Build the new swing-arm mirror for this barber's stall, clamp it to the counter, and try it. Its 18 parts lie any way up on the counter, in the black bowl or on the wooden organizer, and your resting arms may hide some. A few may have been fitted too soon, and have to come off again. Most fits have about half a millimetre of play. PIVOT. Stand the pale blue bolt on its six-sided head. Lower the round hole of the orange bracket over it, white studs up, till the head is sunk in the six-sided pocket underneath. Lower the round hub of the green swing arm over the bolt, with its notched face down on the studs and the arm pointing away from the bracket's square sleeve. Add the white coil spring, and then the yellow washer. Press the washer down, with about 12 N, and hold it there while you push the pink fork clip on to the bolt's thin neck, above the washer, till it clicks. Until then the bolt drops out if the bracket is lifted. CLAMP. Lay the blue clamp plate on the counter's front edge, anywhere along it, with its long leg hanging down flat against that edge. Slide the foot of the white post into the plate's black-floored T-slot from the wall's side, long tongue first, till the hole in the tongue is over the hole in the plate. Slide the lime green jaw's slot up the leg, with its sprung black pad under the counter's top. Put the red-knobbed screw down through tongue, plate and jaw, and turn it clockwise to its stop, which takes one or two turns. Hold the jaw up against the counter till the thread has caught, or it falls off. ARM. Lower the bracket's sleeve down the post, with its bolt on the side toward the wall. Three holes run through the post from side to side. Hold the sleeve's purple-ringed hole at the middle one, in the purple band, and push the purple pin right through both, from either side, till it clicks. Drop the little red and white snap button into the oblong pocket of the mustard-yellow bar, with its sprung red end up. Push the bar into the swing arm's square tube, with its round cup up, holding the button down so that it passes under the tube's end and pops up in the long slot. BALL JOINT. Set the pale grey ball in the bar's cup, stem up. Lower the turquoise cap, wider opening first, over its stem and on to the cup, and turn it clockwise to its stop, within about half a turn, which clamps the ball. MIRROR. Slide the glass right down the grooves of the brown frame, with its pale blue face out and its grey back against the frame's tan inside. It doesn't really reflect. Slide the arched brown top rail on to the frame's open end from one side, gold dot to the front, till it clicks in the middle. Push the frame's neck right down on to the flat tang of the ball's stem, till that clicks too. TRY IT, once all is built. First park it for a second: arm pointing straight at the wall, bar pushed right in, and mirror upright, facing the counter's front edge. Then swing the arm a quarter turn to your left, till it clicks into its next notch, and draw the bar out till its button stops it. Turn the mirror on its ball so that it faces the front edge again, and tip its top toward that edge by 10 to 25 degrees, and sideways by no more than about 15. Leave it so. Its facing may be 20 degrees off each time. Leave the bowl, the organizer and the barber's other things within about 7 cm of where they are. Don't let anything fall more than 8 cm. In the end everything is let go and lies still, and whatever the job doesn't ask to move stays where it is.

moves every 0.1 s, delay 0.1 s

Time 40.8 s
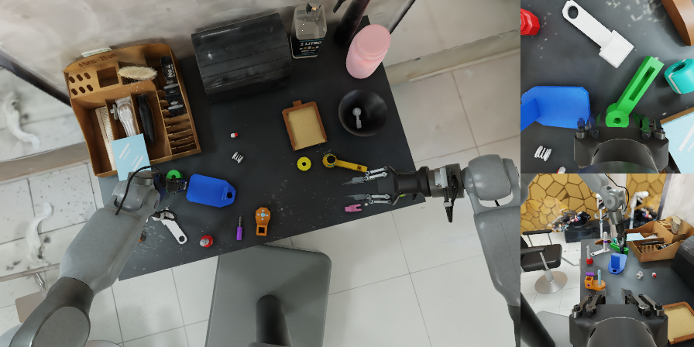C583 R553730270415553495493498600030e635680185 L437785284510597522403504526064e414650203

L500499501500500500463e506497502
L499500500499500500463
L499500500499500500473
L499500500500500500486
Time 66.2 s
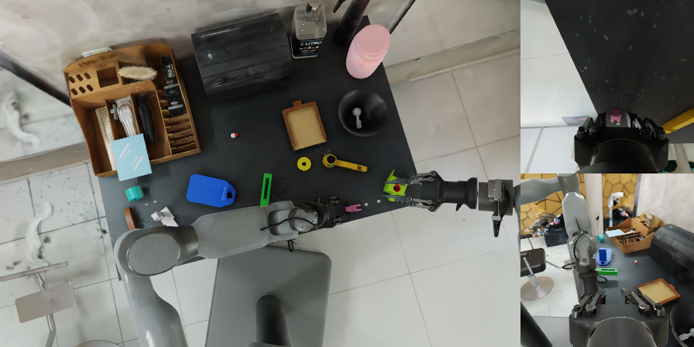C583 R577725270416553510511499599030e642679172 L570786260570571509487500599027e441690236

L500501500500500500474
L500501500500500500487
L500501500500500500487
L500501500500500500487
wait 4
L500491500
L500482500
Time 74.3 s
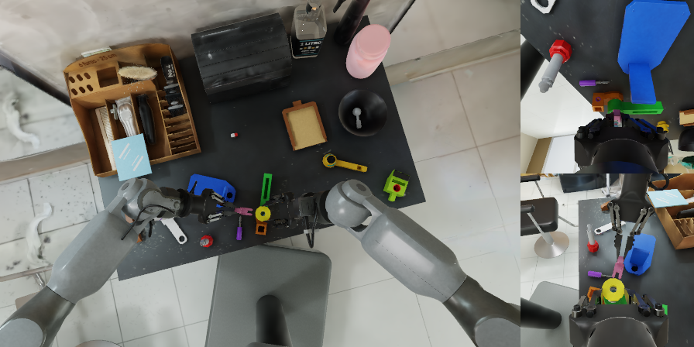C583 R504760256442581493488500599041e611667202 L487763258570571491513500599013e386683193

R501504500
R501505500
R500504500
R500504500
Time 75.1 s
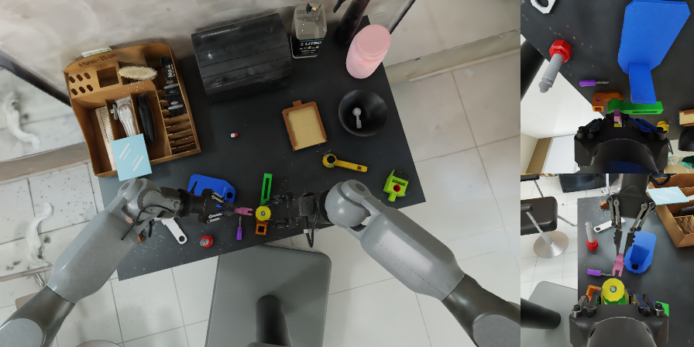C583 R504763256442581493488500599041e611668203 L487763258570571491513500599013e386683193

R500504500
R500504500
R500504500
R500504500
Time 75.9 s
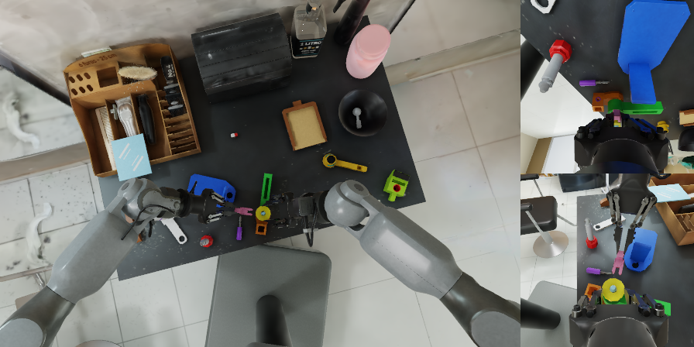C583 R504765256442581493488500599041e611669203 L487763258570571491513500599013e386683193

R501503500
R500500500
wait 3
R501503499
R502505498
R502507498
R503509497499500499490
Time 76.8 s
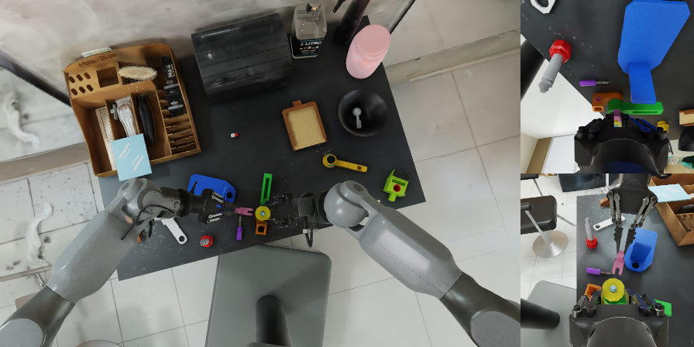C583 R504766256442581494488499599041e611670204 L487763258570571491513500599014e386683193

R504510496
R504511496498500499490
R503509496
R503507497
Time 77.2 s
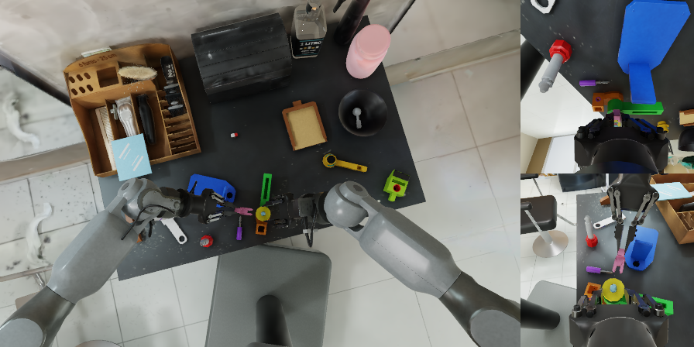C583 R504767256442581493488500599041e611670204 L487763258570571491513500599014e386683193

R503506497
R503506496
R503506496
R503506497
R503506496
R503506496
R503506497 L503501500
R503506497 L505501499
R503506496 L506502498499500499490
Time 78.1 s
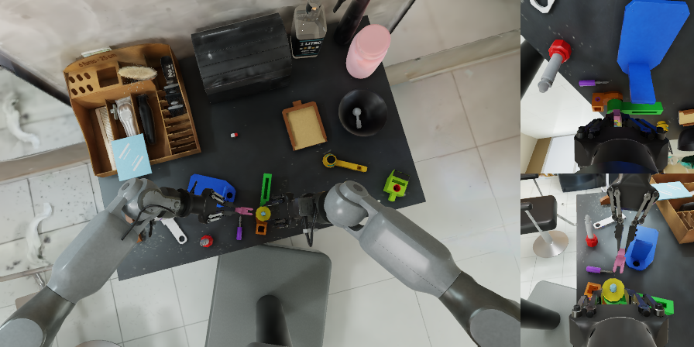C583 R504767256442581493488500599041e611670204 L487764258570571491513500599014e386683193

R503506496 L505502498
R503506497 L504502499
R503506497 L505501499
R503506496 L506501499
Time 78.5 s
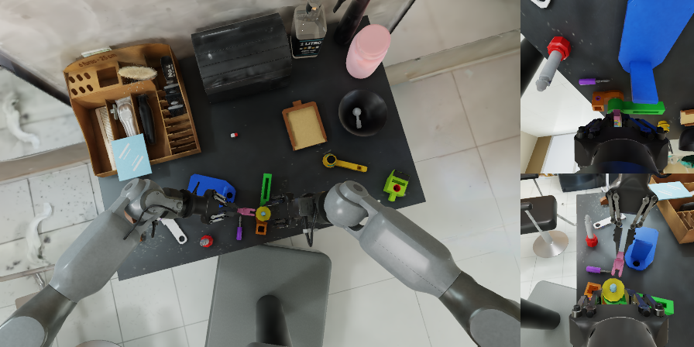C583 R504767256442581493488500599041e611670204 L489764258570570491513500599014e387683194

R503506496 L506501499
R503506497 L505501499
R503506497 L505501499
R503506496 L506501499
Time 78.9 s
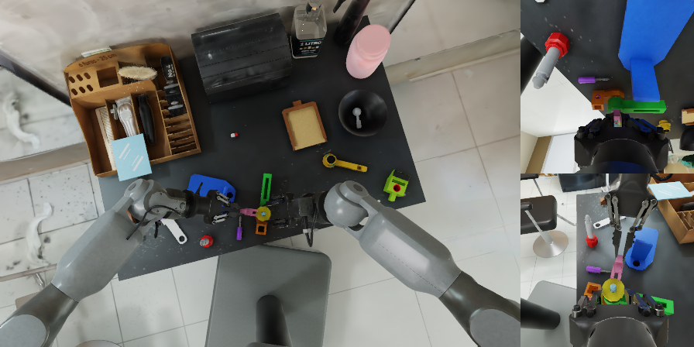C583 R504767256442581493488500599041e611670204 L491765257570570491513500599014e387683195

R503506496 L506500499
R503506497 L504500499
R503506497 L504500499
R503506496 L504501499
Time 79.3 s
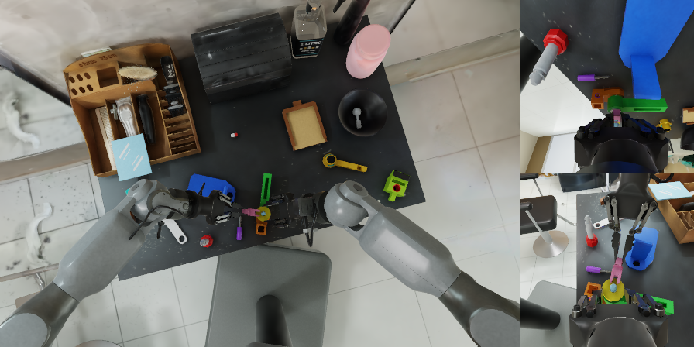C583 R504767256442581493488500599041e611670204 L492765257570570491513500599014e388683196

R503506496 L503500499
R503506497
R503506497
R503506496
R503506496
R503506497
R503506496
R503506496
R503506497 L501501500500500499490
R503506497 L503501500
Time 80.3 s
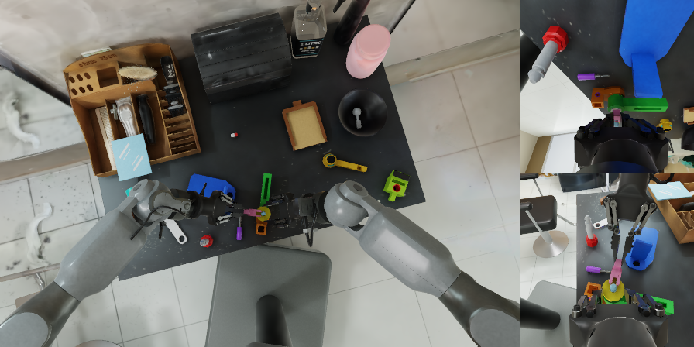C583 R504767256442581493488500599041e611670204 L493765257571570490513501599014e388683196

R503506496 L503500500
R503506496 L503499500
R503506496 L504500500
R503506497 L504500499
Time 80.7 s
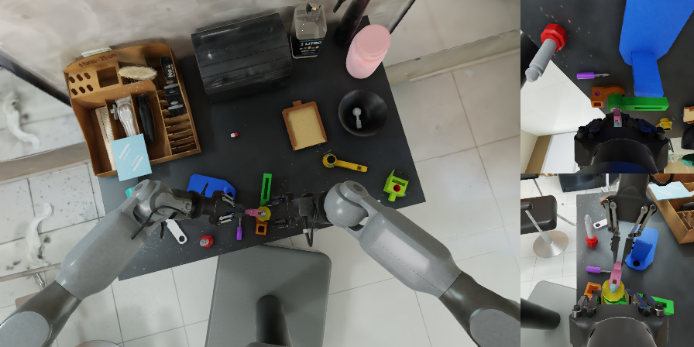C583 R504767256442581493488500599041e611670204 L494765257571570490513501599014e388683196

R503506497 L504500499
R503506496 L504500499
R503506496 L504500499
R503506497 L504500499
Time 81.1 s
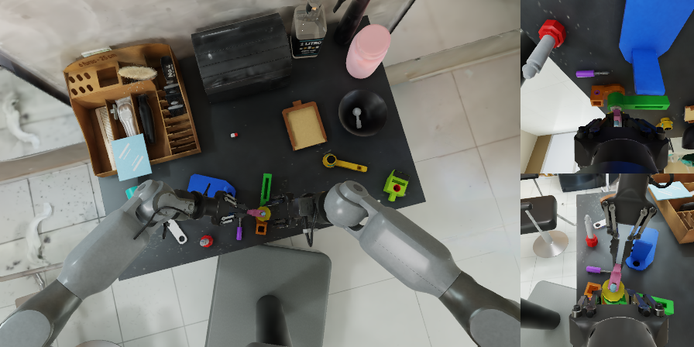C583 R504767256442581493488500599041e611670204 L496765257571570491513500599014e389682197

R503506497 L505500499
R503506496 L505500499
R503506496 L505499499
R503506496 L504499499
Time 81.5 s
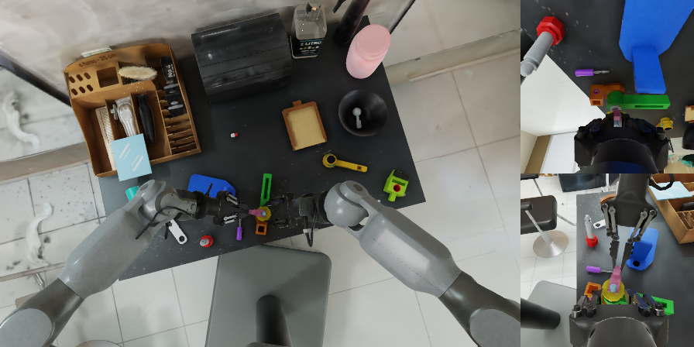C583 R504767256442581493488500599041e611670204 L497765257571570490513501599014e389682198

R503506496 L503499499
R503506496
R503506496
R503506496
R503506496
R503506496
R503506496
R503506496
R503506496 L501499499501501499520
R503506496 L501499499501501499520
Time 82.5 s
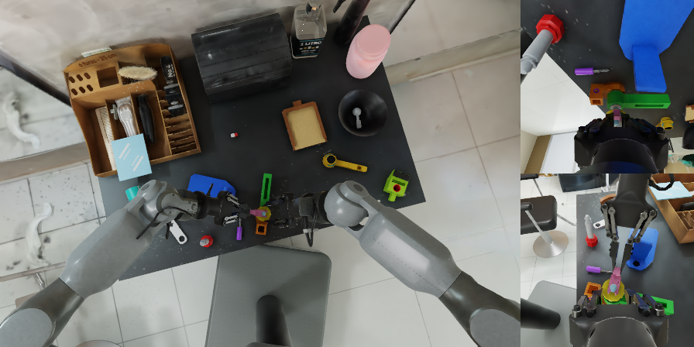C583 R504767256442581493488500599041e611670204 L497765257571570490513500599015e390682198

R503506497 L501500499500500499517
R503506497 L500501501500500500505
R503506496
R503506496
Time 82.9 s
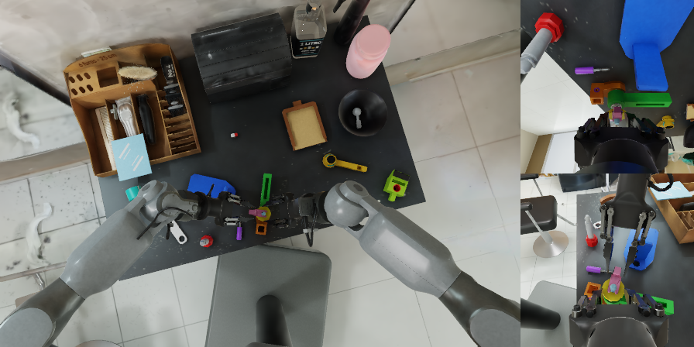C583 R504767256442581493488500599041e611670204 L498765256571569490513500599032e390682198

R503506497
R503506497
R503506496
R503506496
R503506497
R503506497
R503506496
R503506496
R503506497
R501502498
R499499500500500501490
R500498499
R501498498
R501500498
hold
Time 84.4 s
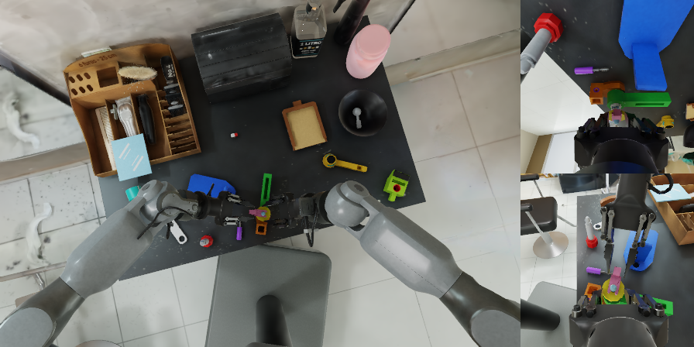C583 R504766256441581493488500599041e611670204 L498765256571569490513500599032e390682198

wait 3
R501501499499500499520
R500501499499500499520
R500500500500500500516
R499498501
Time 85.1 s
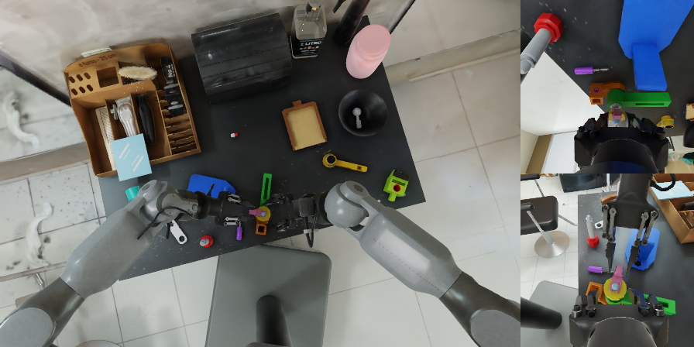C583 R504767255442581493488501599060e611670204 L498765256571569490513500599032e390682198

R500498501
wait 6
R505492502
R510484502
R531477502
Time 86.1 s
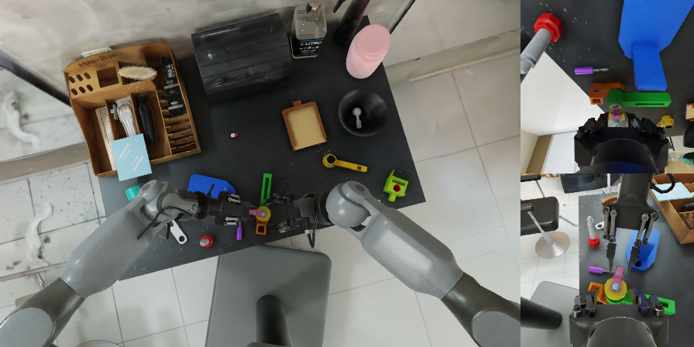C583 R506764255442581492488501599060e614669201 L498765256571569490513500599032e390682198

R549473499
R545482499 L496497500
R531491498 L492493500
R514499496 L485487503500496501500
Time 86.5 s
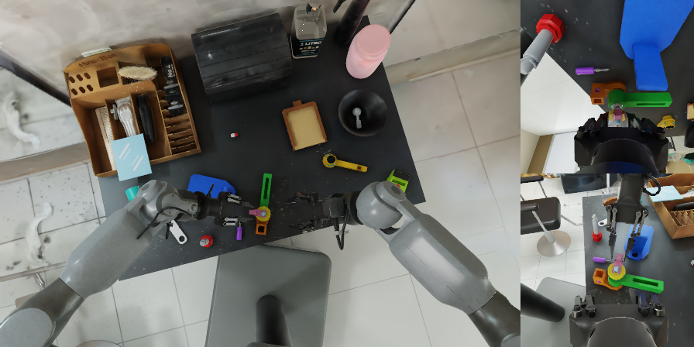C583 R521756254441581493488500599060e621667194 L497764256571569490514500599032e388682196

R506501499 L481483504500492502500
R501502499 L483485504499482505500
R501502499 L487490503498474508500
R501502499 L492491498498472508500
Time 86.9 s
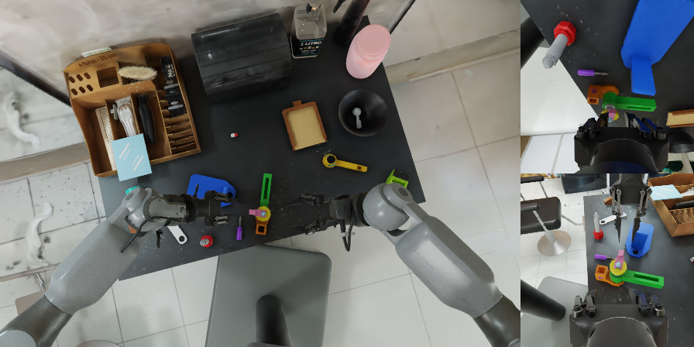C583 R522756254441581493489500599060e623667192 L488759260565575507488502599032e383685187

R501502499 L494492497498473508500
L495494497498475508500
L496495498498476507500
L495496498498478507500e509466500
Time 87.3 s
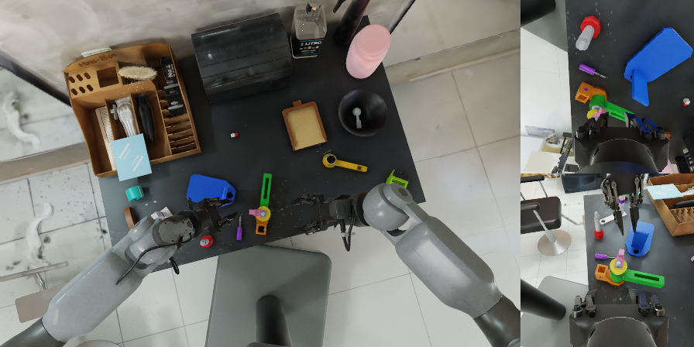C583 R522757254441581493489500599060e623667192 L485757261550582528449502586032e381685180

L494498498498479508500
L492499500499479509500
L493500498498479508500e526451511
L495498499498479508500e537438513
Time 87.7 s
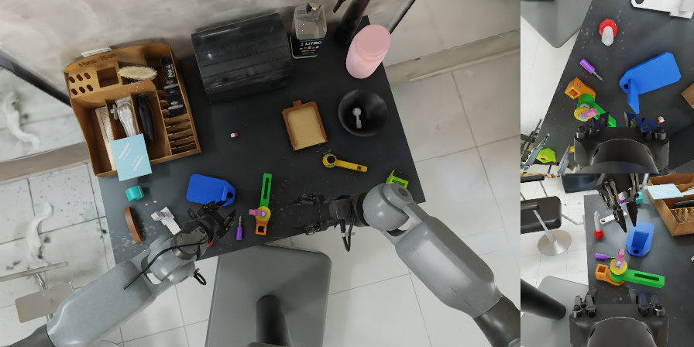C583 R523757254441581493489500599060e623667192 L483756262530588538424499565032e388669184

L490500501498477509500
L490502502498475509500
L491502503498474510500
L493504504498480508500
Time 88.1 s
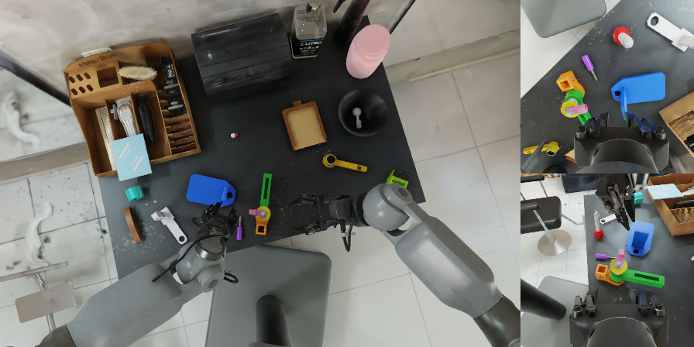C583 R523757254441581493489500599060e623667192 L478757262504591541406489532032e404650190

L495505505499486506500
L496504503499493503500
hold
hold
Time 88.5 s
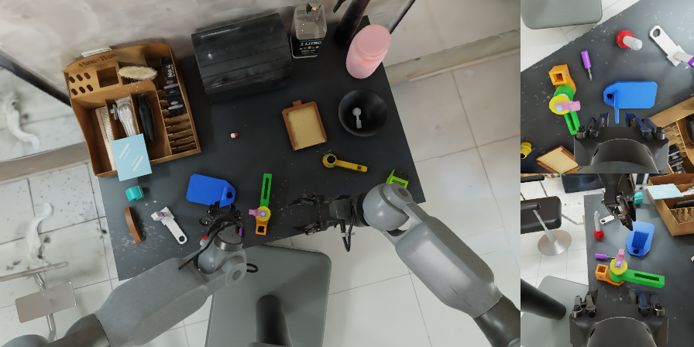C583 R523757254441581493489500599060e623667192 L477758264494591540404485521032e415644196

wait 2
L499510504
L498520509
L496538515499499500500
L496550520
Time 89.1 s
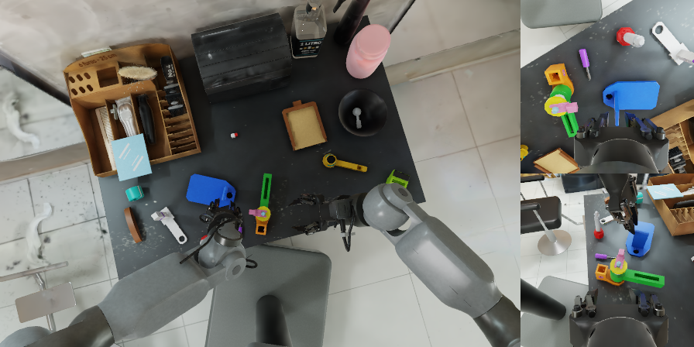C583 R523757254441581493489500599060e623667192 L477765268495591540403485521032e416647201

L496540514
L497522507
L500506505e499507506
L499502502e497505502
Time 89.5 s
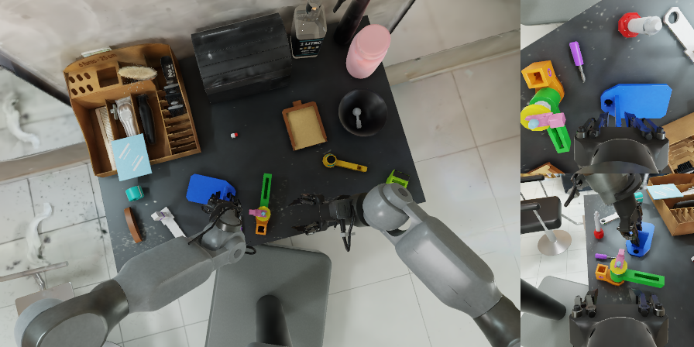C583 R523757254441581493489500599060e623667192 L476777272494592539403485521032e419652209

L500500501500499500467
L500500500500499500467
L501500500501500500479
L500499500501500500493
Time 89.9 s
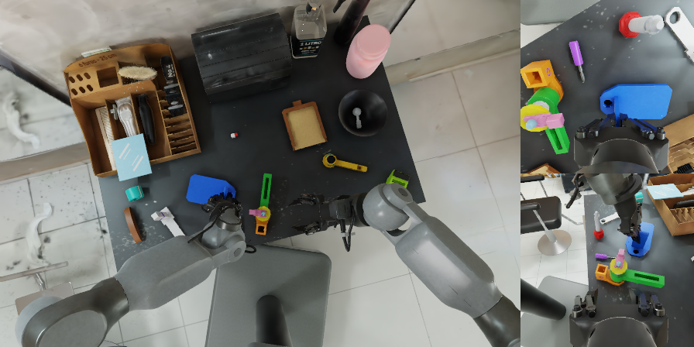C583 R523757254442581493489500599060e623667192 L476777272494592539403485520008e418653209

L500499500500500500493
L500500500500500500493
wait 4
R508496499 L500495500
R515493499 L500490500
R532485499 L500477502
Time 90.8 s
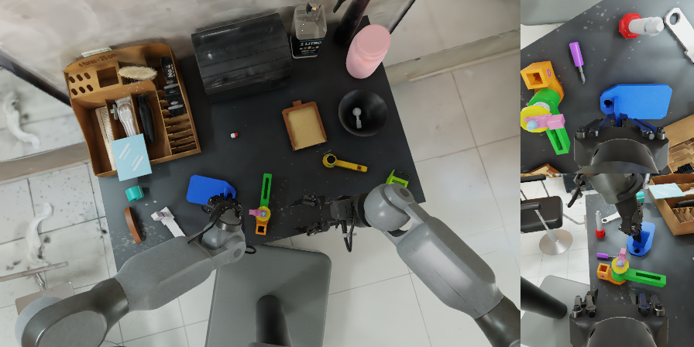C583 R525756253442581492488501599060e625666189 L476776270494592538403485520008e418652208

R545479499 L501464505
R554474500 L509448508501498497493
R555473501 L516438509500495495493
R554473501 L527433513499492492493
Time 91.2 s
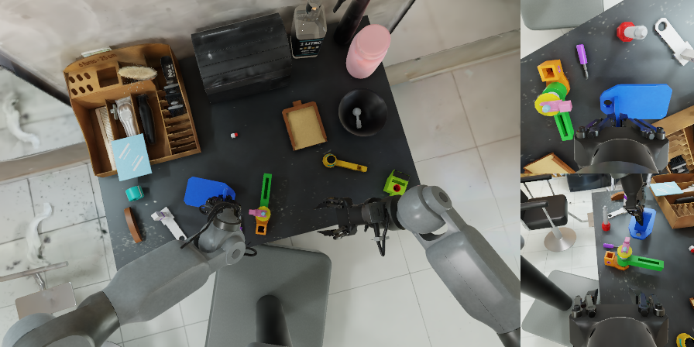C583 R544747251442581491487501599060e632666180 L478760270495594534402489517008e417647202

R551474501 L535434514497491490493e510485490
R538481502 L544440510494490487493e513489498
R524487503 L550444507493489486493
R511494501 L555450500490491484493
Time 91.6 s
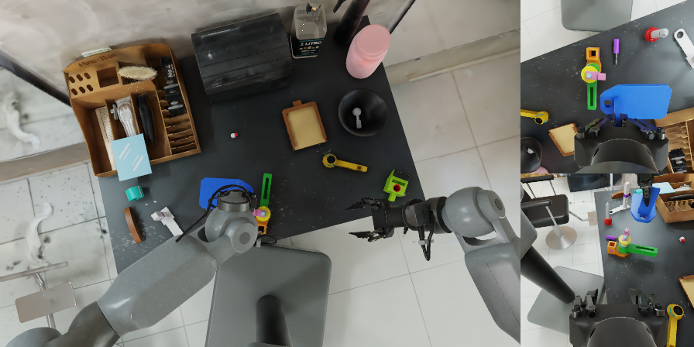C583 R559740250442581492488501599060e637667172 L494739270506597522400506502008e421642199

R504497502 L557454497489492483493e514500510
R501499501 L558461492487493482493e508508516
Re495491500 L561467487485494480493
Re494489500 L560478482483497478493
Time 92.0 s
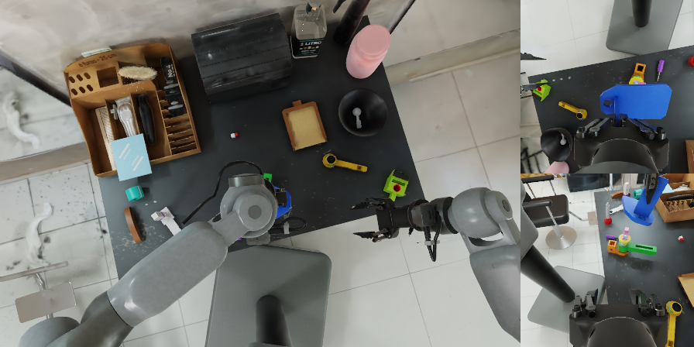C583 R560740250441580492488501599060e637666171 L517725264529596503405529488008e426643204

R501499502 L558487479482499477493
R500499502 L537501486488500485493e493526523
L518508495495500492493e490524518
L507504499498500496493
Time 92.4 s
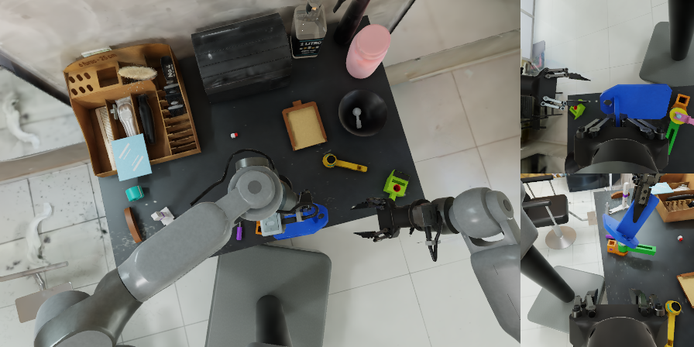C583 R561740251442581493488500599060e636664171 L532726258547587488413544480008e427649211

Re496494500 L506498498
Re496494500 L505493500
L504493500
L504494500
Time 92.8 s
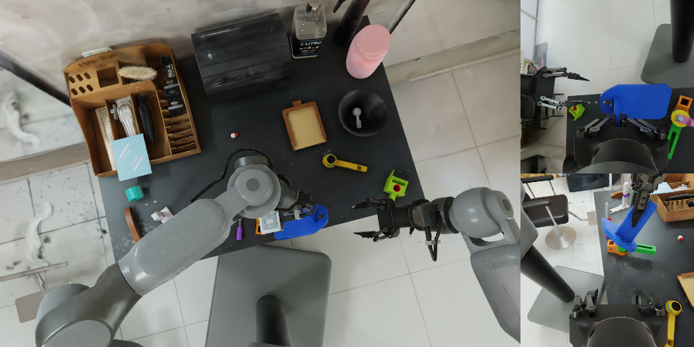C583 R561740251442581493488500599060e635663171 L532727258548587487413545480008e426651213

L504494500
L503495501
L502496501
L501497501
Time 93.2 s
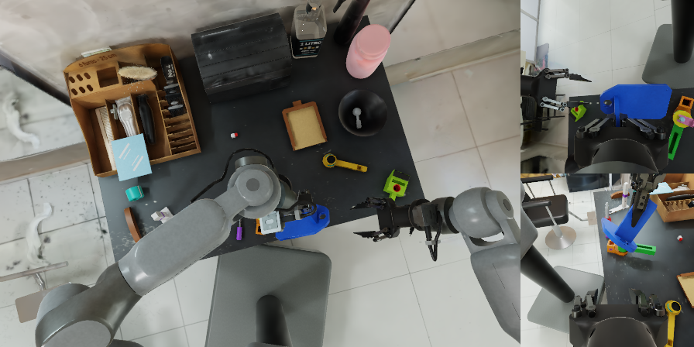C583 R561740251442581493488500599060e635663171 L533726258549586487413546480008e426651213

hold
hold
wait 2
R497500498498502506510
R494501497496504512510
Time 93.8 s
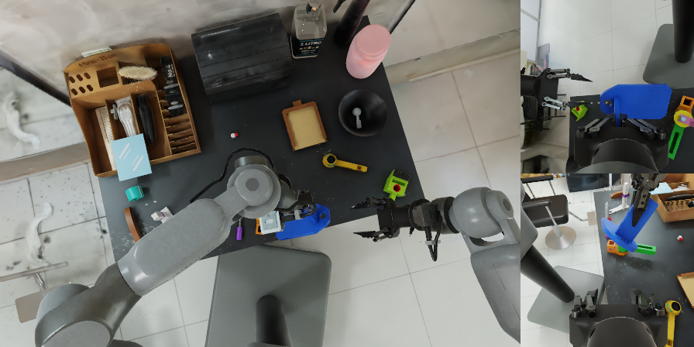C583 R560739250439579493489501599063e636665171 L533726258549586487413546480008e426651213

R492504496492508519507
R490505495490511525500
R490507494490512527500
R490508493489512527500
